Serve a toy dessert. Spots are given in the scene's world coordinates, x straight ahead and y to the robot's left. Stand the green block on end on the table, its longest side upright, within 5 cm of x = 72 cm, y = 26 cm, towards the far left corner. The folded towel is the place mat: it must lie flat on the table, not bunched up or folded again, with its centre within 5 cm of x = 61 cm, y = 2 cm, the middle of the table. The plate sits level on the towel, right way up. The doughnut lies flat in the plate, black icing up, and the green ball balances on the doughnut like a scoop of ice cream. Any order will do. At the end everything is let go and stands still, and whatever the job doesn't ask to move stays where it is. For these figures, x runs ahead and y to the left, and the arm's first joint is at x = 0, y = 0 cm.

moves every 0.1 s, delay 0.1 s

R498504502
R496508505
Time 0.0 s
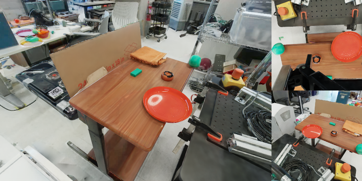C540 R576505348506600500444503417087e671419282

R490523512
R484535520
R478552529500500502500
R475563536
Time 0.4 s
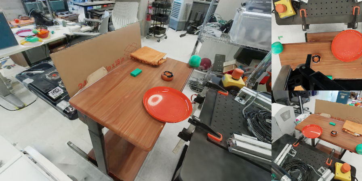C540 R573510351505600500444503417087e667418285

R474567539
R474567540500499501500
R474565539
R474562539
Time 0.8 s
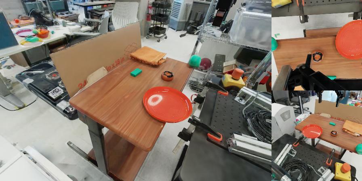C540 R565529360503600499443501418087e653415296

R473558540501499501500
R472557541
R471557541
R471558540500498501500
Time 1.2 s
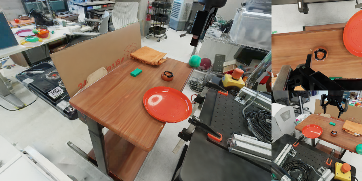C540 R559547369502600500442501418087e637417308

R471557539
R472555538
R475546533500499502500
R478537528
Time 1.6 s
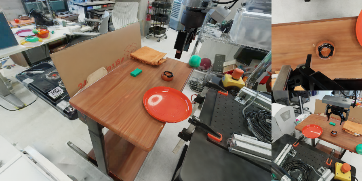C540 R552564378502600500443501418087e622423320

R484522519
R489510513
R492501508
R494497506
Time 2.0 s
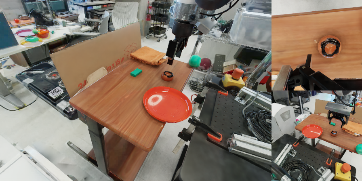C540 R549572383502600500443501418087e615428326

R496497505
R498498504
R500499502
hold
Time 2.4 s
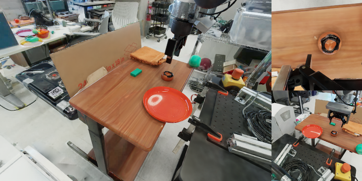C540 R547571384500600500443500418087e615428327

hold
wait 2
R500510500
R500520500
R500536501
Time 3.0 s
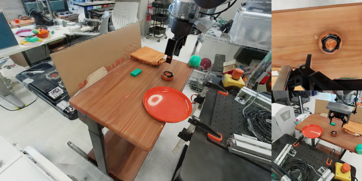C540 R547571384500600500444500417087e614429327

R500549501
R500549501
R499544502
R497536503
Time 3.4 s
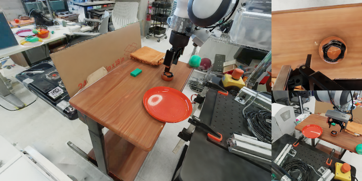C540 R548583384500600500444500417087e609434331

R495529503
R495518503
R495510502
R496504502
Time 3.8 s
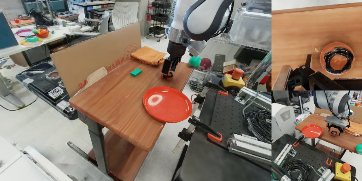C540 R548592384500600500444500417087e605439335

R496501501
R497500500
R499501499
R500501498
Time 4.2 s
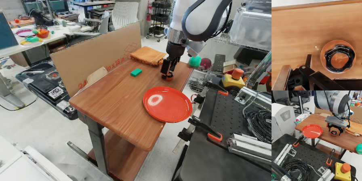C540 R547592385500600500444500417087e604440335

R500501498
R500501498
hold
hold
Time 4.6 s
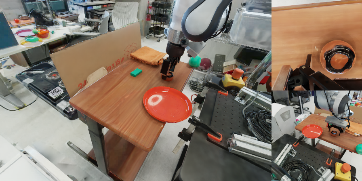C540 R547592385500600500444500417087e604440335

hold
R500499500500500500460
R500499500500500500460
R500499500500500500460
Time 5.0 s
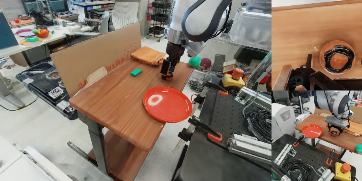C540 R547593385500600500444500417080e604440335

R500499499500500500460
R500499499500500500460
R500499499500500500460
R501490500500500500460
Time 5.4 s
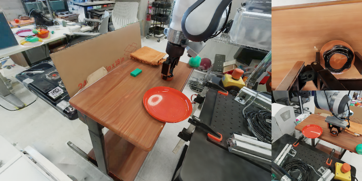C540 R547592385500600500444500417060e604440335

R501481500500500500460
R499464492
R498449484
R494452459
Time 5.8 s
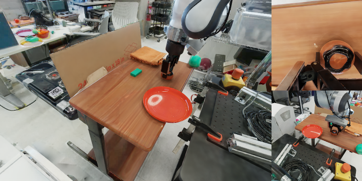C540 R546589385500600500444500417060e605438334

R492461436
R490477416
R491489407
R492495411
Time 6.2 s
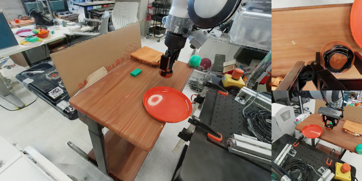C540 R540580369499600499445499416060e609431325

R492498419502503499490
R495501438502503500490
R498504453503502500490
R501511473503502501490
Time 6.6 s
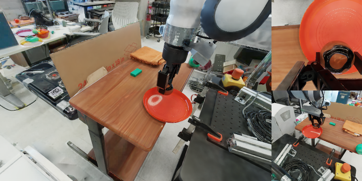C540 R535581344501600497445498416060e607430317

R503518487503502501490
R504521496503502501490
R504522500503502500490
R503519501502502500490
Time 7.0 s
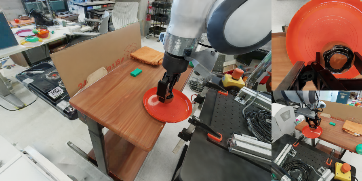C540 R535585338500600498445498416060e604431316

R501515501502502500490
R500513502502502501490
R498511503503502501490
R498508503503502501490
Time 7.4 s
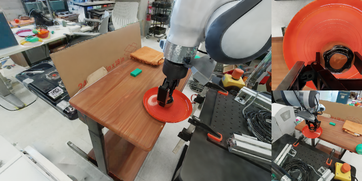C540 R536589338501600498445498417060e602433317

R498506503503502500490
R498503503503502500490
R498502504
R498502504
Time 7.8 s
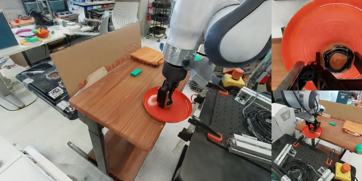C540 R536591338500600498444498417060e601434317

R499502503
R499502502
R499501501
hold
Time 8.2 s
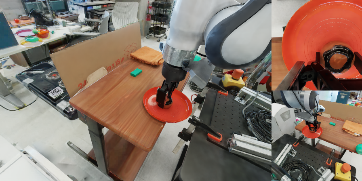C540 R536591338500600500444500417060e600434317

hold
hold
hold
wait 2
R500500500499499500528
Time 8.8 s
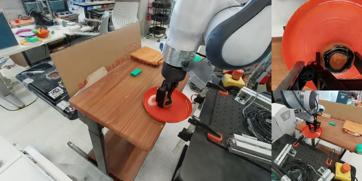C540 R536591339500600500443501418060e600434316

R500500500499499500528
R500500500499499500528
R500500500499499500521
R501500500499499500512
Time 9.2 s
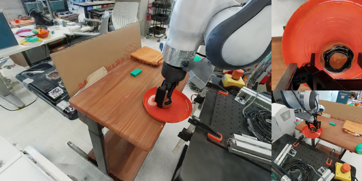C540 R535591339500600500443501418080e600434316

hold
hold
hold
hold
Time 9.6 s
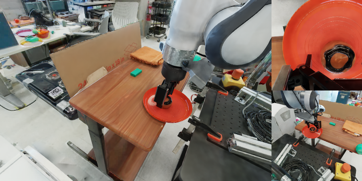C540 R536591339500600500443500418087e600434317

hold
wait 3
R500490500
R500481500
R497465504502496498500
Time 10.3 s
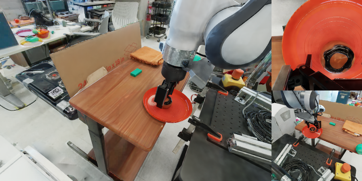C540 R535591339500600500444500417087e601434317

R495451508504491497500
R488453518508481494500
R483460526512472491500
R479475533513467487500
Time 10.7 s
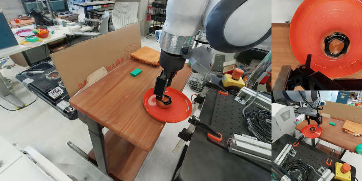C540 R532581342503600503455504411087e604431315

R476487537514464485500
R473496540513463482500
R470503542513462481500
R468506544512463479500
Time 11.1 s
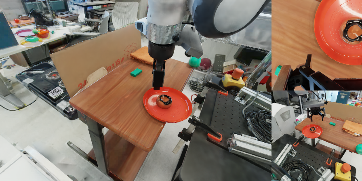C540 R526575351513598518491519402087e602432314

R466506544512463477500
R465505545511464476500
R464503545510464475500
R463502545509465473500
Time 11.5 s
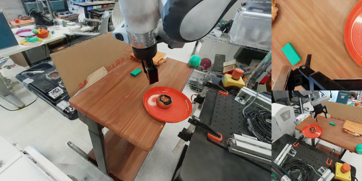C540 R519577362524591533533524409087e592441316

R463501545509466472500
R462501544508468471500
R462501542507469471500
R466500536506475476500
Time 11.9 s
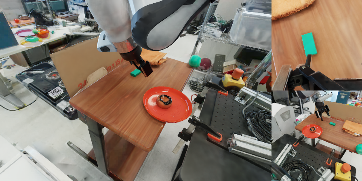C540 R511577373535581547568513428087e583453317

R470500531506480480500
R478498522506487487500
R484495515505493493500
R488493509505496497500
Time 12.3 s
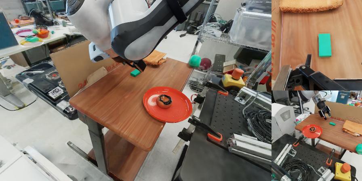C540 R506579380540574554582499442087e577464318

R491491507505498499500
R493491506505498499500
R494491505505498499500
R495494504505499499500
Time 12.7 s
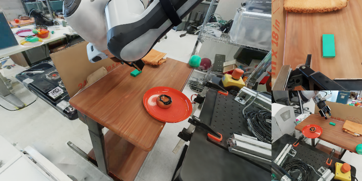C540 R504579381540573556583498444087e576466317

R497497502503499500500
R499499501
hold
hold
